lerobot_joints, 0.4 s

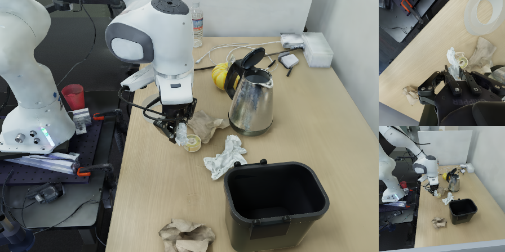R joints -15 -7 -13 -153 -1 148 21, 371 -193 83, 0 0 -100, 75 66 1, 33. Camera 311 -756 656, 12 71 -69, 99 -16 0
{"j1.pos": -14.8, "j2.pos": -7.5, "j3.pos": -12.8, "j4.pos": -153.0, "j5.pos": -1.0, "j6.pos": 147.8, "j7.pos": 20.8, "grip.pos": 37}

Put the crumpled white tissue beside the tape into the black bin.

{"j1.pos": -16.6, "j2.pos": -4.6, "j3.pos": -15.6, "j4.pos": -136.7, "j5.pos": -0.2, "j6.pos": 134.0, "j7.pos": 17.4, "grip.pos": 0}
